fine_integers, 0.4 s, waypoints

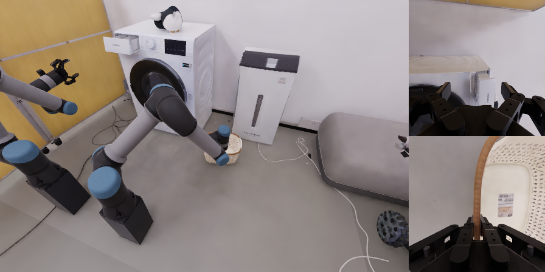R 594 -605 171, 17 4 -98, 95 26 17, 6. L 519 375 710, 99 -8 14, -14 1 99, 85. Camera -239 -771 1142, 69 25 -68, 34 -94 0
59406,-60510,17074,18376,24013,2040,644,51915,37515,71033,11392,10483,12059,8496

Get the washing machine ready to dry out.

60533,-70463,16647,17862,24512,2175,0,51908,37515,71032,11390,10480,12060,8497
